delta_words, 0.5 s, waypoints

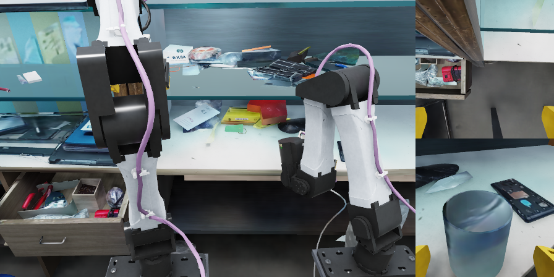R 318 505 734, 60 17 78, 80 -4 -60, 78. L -164 242 650, -2 88 47, 100 1 2, 93. Camera 540, -1 51 86, 100 1 0

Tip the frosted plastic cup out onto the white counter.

R right 13 down 1 away 26 tipaway 2 ccw 1 tipleft 1 close 6
